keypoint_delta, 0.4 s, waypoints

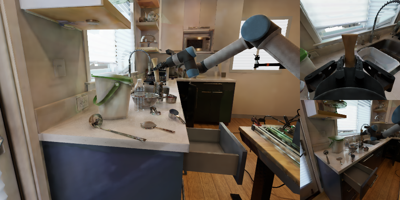R 50 43 1195, -79 41 46, 54 9 84, 34. Camera 294, 0 23 97, 100 0 0

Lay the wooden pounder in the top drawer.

R498361503518500531483495474
